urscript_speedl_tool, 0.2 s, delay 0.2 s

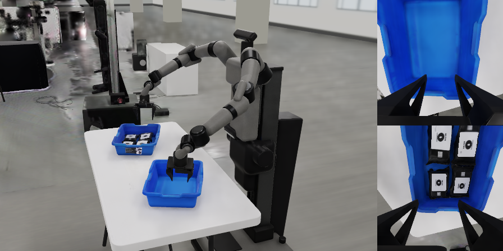R -251 715 2087, 0 99 -17, -100 1 1, 83. L -35 745 1404, -2 96 28, 100 4 -8, 60. Camera 854, 0 34 94, 100 0 0

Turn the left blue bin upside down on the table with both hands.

speedl(in_tool([0.134, -0.034, 0.010, 0.00, 0.07, -0.01]), a=5) # right
rq_move(73) # right
speedl(in_tool([-0.013, 0.025, 0.065, 0.00, 0.00, 0.00]), a=5) # left
rq_move(86) # left
